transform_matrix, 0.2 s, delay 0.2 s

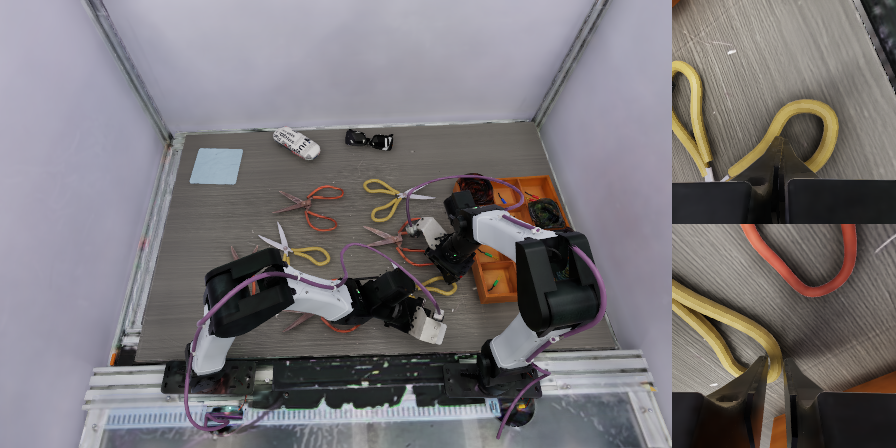R 240 -246 20, 4 22 -98, 79 -61 -10, 11. L 139 -163 19, -2 -77 -64, -87 34 -37, 0. Camera -169 -4 955, 51 3 -86, 2 -100 -3
right matrix: 0.617 0.786 0.039 0.240 0.763 -0.609 0.215 -0.246 0.193 -0.103 -0.976 0.020; gripper: 0.011
left matrix: -0.501 -0.865 -0.022 0.139 -0.547 0.336 -0.767 -0.163 0.671 -0.372 -0.641 0.019; gripper: 0.000

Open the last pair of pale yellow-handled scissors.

right matrix: 0.617 0.786 0.041 0.241 0.763 -0.609 0.216 -0.246 0.194 -0.102 -0.976 0.020; gripper: 0.000
left matrix: -0.507 -0.861 -0.020 0.140 -0.534 0.333 -0.777 -0.165 0.676 -0.383 -0.629 0.021; gripper: 0.001
